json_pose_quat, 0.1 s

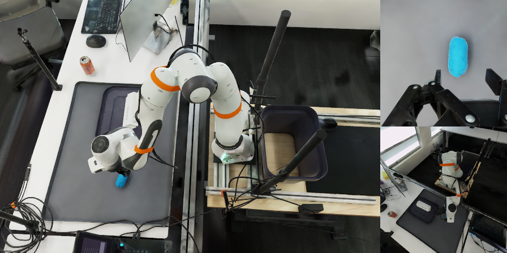R 200 -512 117, -1 -2 -100, 28 96 -2, 70. Camera 609 -148 1454, -45 -3 -89, -7 100 0
{"arm": {"position": [0.200, -0.512, 0.117], "rotation": [0.005, -0.141, -0.990, 0.011], "gripper": 0.070}}

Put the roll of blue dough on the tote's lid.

{"arm": {"position": [0.204, -0.514, 0.115], "rotation": [0.001, -0.146, -0.989, 0.002]}}
